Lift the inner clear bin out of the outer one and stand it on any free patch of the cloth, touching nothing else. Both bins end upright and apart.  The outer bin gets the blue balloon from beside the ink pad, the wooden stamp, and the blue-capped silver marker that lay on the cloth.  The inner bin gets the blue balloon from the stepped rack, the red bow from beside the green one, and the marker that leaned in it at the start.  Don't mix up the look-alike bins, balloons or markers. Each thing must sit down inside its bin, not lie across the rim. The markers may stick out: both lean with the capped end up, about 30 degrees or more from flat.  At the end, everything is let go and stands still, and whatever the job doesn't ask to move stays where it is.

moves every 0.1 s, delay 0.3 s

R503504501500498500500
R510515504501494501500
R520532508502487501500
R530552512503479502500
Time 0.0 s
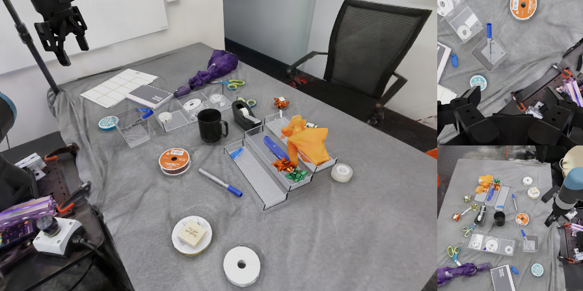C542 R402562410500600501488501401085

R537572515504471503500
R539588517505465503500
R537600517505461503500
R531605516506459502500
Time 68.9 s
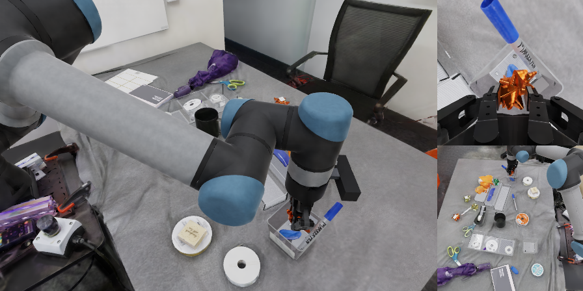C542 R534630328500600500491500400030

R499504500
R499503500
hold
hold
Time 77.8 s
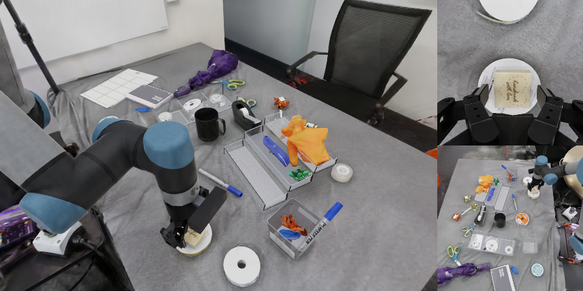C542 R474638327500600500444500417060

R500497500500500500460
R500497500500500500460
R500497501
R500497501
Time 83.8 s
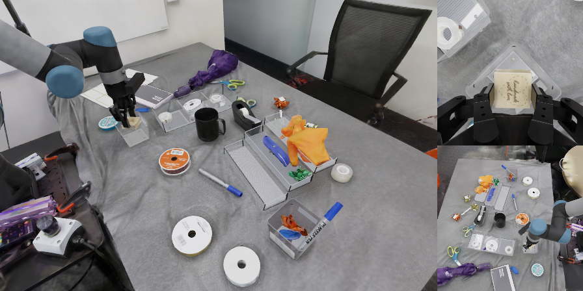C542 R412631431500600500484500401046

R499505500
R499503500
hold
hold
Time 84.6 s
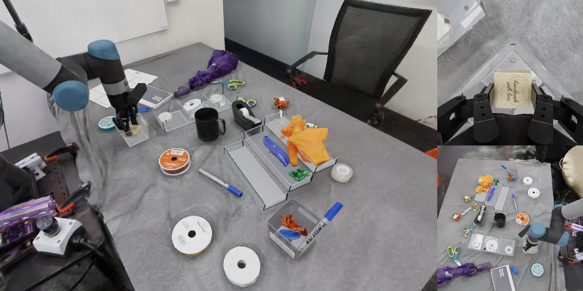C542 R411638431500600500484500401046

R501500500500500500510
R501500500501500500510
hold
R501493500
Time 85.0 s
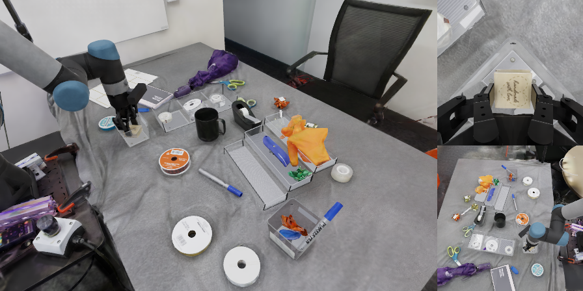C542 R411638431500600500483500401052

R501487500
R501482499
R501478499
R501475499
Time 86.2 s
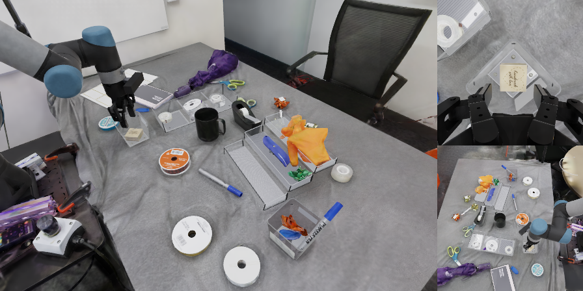C542 R411628431500600500484500401052

R501473499
R501473499
R501473499
R501473500
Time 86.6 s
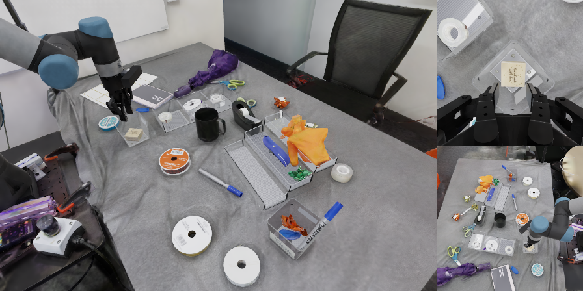C542 R411622431499600500484500401037

R501473500
R501473499
R501479499
R501485499
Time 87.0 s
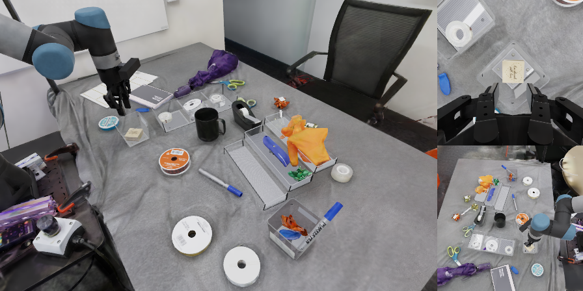C542 R411616431499600500484500401038

R501490499
R501494499
R501496499
hold
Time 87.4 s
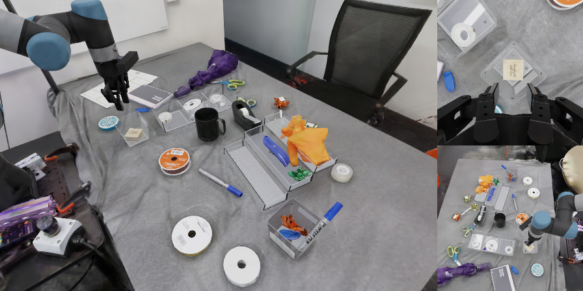C542 R411611431499600500484500401038

hold
hold
hold
hold
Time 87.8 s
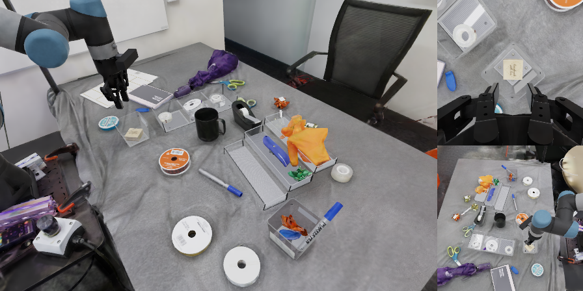C542 R411610431499600500484500401038

hold
hold
R499502500
R499502500
R499502500
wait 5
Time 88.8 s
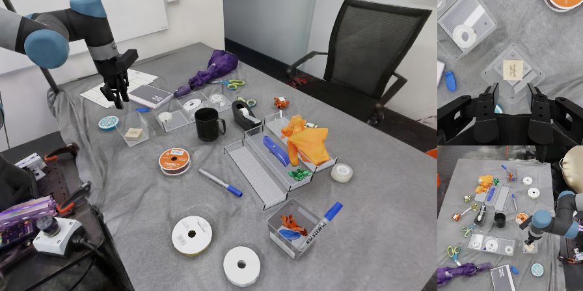C542 R411610431500600500484500401038

R501503510500499500500
R503513536500495500500
R502530572500490500500
R495549608500484499500
R494544595500486499500
R481558610500484499500
R471563608500485499500
R474551584500488500500
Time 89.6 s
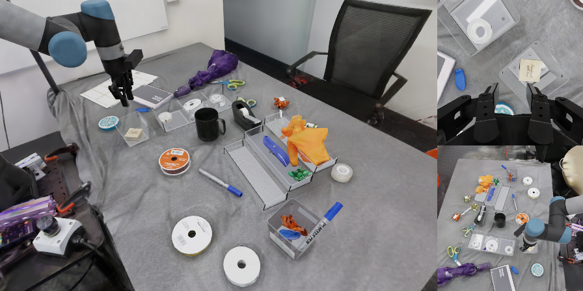C542 R412616445499600500491500400038

R474544570500490500500
R482529544500494500500
R488517527500496500500
R494509515
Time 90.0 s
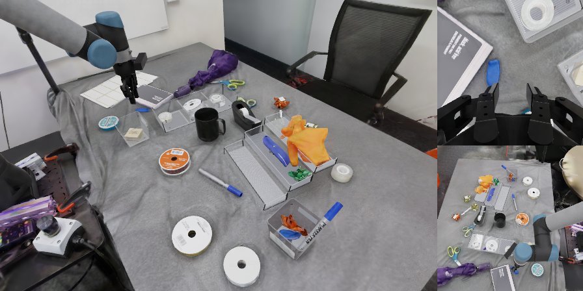C542 R407630469500600500503500400038

R497504508
R499501505
R500500503
R501499503
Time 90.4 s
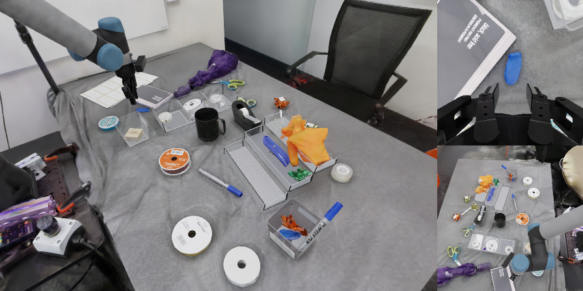C542 R403635477499600499507500400038

hold
hold
hold
hold
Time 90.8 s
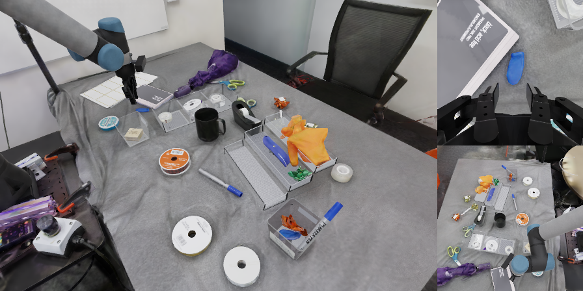C542 R403636477500600500507500400038

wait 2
R499502498500505500500
R499503497500511500500
R499505497500516500500
R500506496500519500500
R500511497500515500500
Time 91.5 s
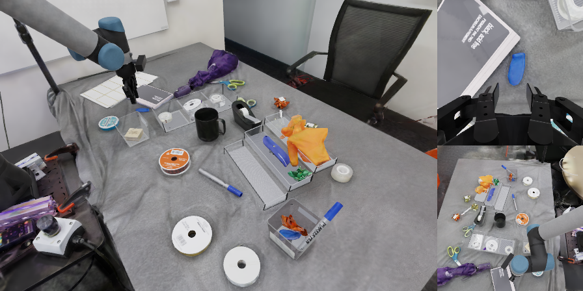C542 R403635478500600500506500400038

R500516497500511500500
R501521498500506500500
R501523498500503500500
R501525498
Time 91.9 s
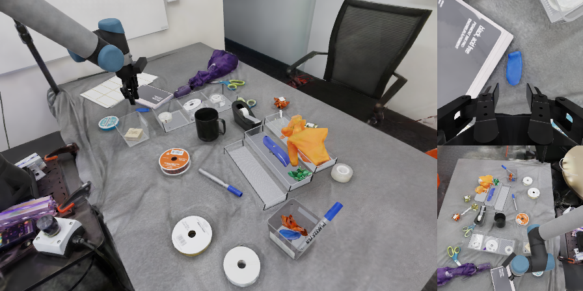C542 R403637477500600500493500400038

R501525498
R501520498
R501516498
R501510498
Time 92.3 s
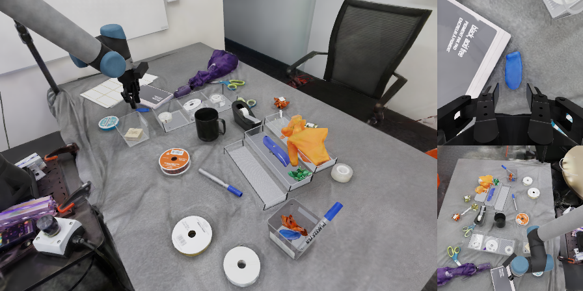C542 R403642477500600500490500401038

R501506498
R500504498
R500502498
R500502498500501500462
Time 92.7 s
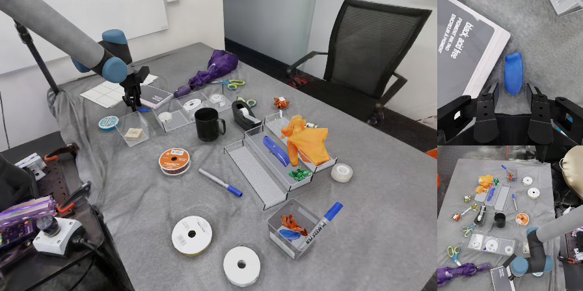C542 R403645477500600500490500401038

R501501499500501500462
R501501499500501500462
hold
R500500500500500500471
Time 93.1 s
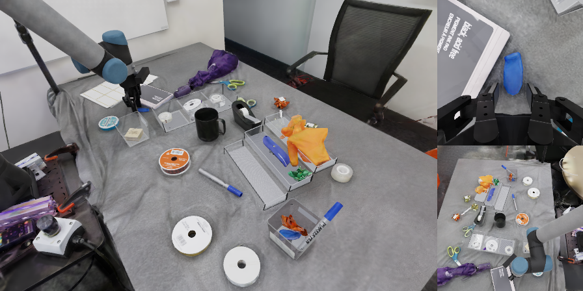C542 R403646477500600500489500401038

R500500500500500500477
R500500500500500500478
R500500500500500500478
R500500500500500500478
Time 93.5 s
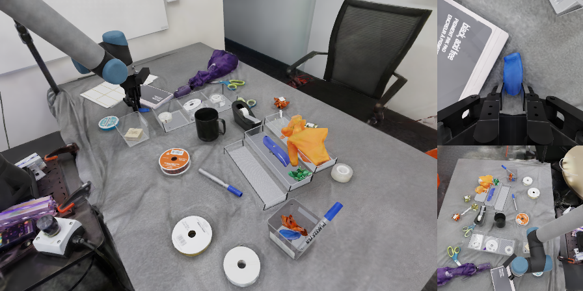C542 R403646477500600500489500401022

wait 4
R500494500
R500488500
R500482500
R500477500
R501473501
R501473501
R501472502
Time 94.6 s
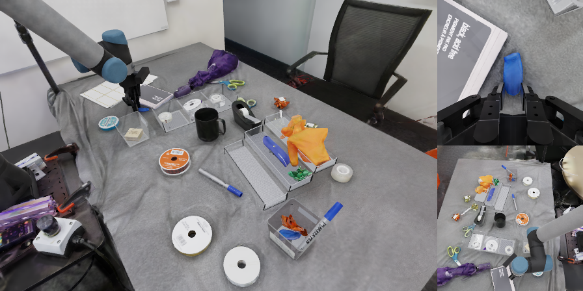C542 R403645477500600500489500401021

R501472502
R501472502
R501471502
R501471502
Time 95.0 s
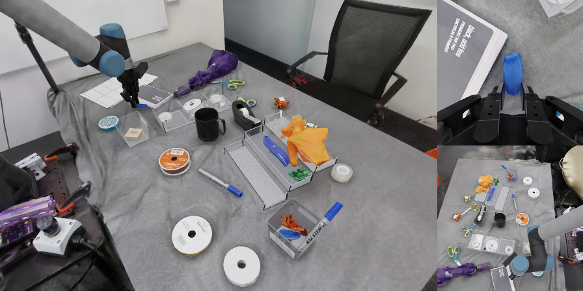C542 R403639476499600499489499401021

R501472502
R501478502
R501484502
R501489502
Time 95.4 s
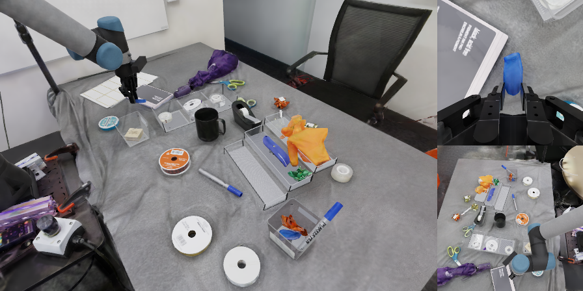C542 R403634476499600499489499401021

R501492502
R501494502
R501496501
hold
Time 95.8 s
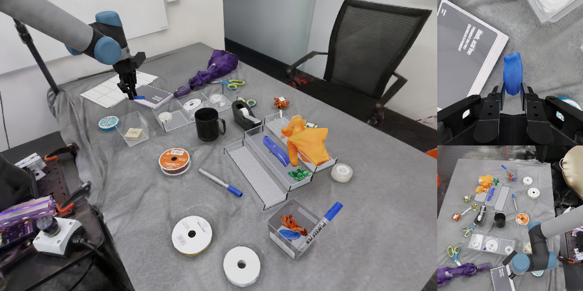C542 R403630477499600500489500401021

hold
hold
R500502500
R500502500
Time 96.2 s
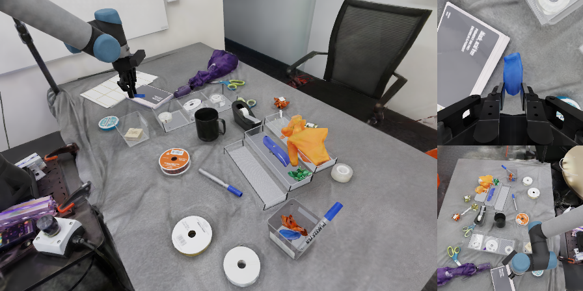C542 R403628477500600500489500401021

R500502500
R500502500
R499502500
R499502500
R499502499
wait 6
R506494486
R517483451500501500490
R526470407500503500490
R527463370500505500490
R520469388500504500490
R510473385500505500490
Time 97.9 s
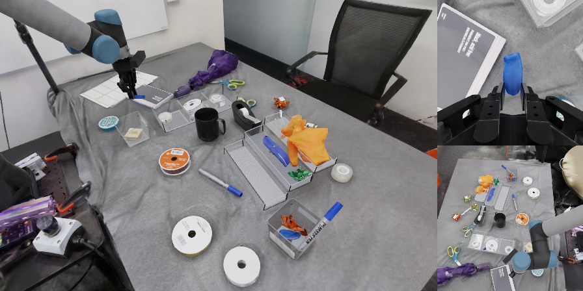C542 R404628473500600500489500401021

R502481407500504500490
R499487433
R498492457
R498495477
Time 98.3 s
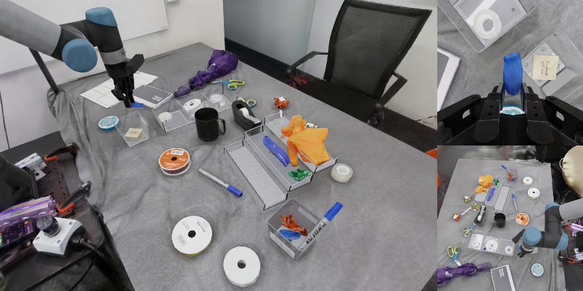C542 R410620445499600500485500401021

R499497489
R500498495
hold
R501500503
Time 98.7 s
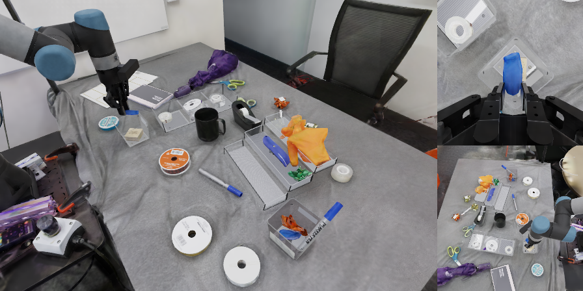C542 R409618432499600500483500401021

R501500504
R501500504
R501500504
R500501503
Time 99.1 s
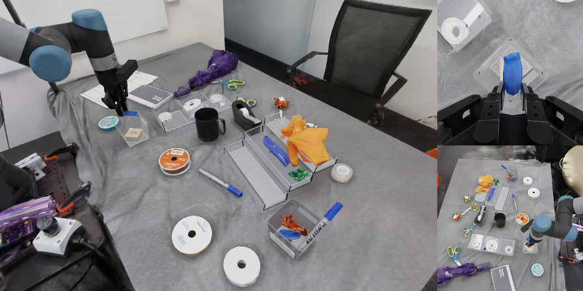C542 R409618430500600500483500401021

R500501502
hold
hold
hold
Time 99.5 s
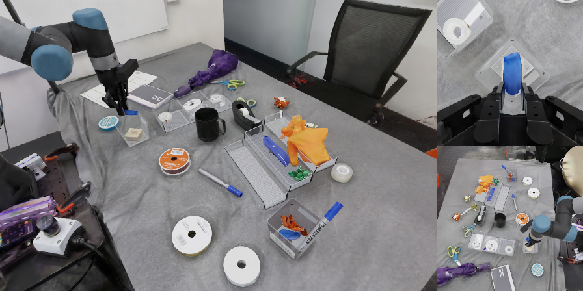C542 R409618431500600500483500401021

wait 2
R501512500
R502540501
R501566500
R499572499
R497558498
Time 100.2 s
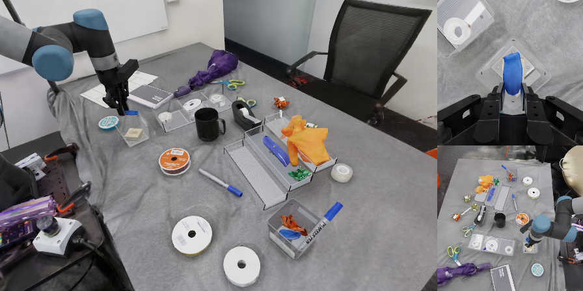C542 R410619432500600500483500401021

R497539498
R497522498
R498511498
R498506499
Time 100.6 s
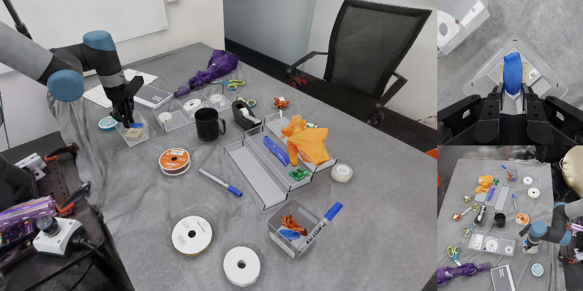C542 R410633432500600500483500401021

R498503499
R499502499
hold
hold
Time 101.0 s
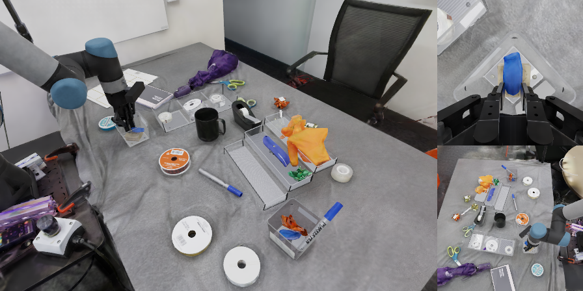C542 R410637432500600500483500401021

R500500500500500500514
R500500500500500500514
R500500500500500500514
R500500500500500500514
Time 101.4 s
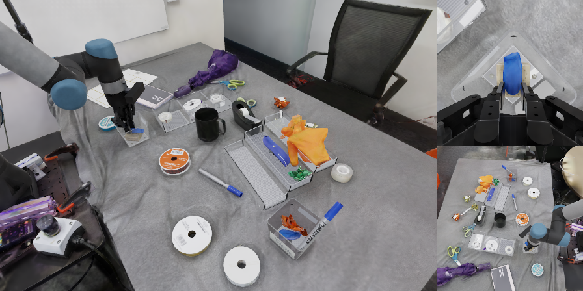C542 R409638431500600500483500401021

R500500500500500500514
hold
R500494500
R500488500
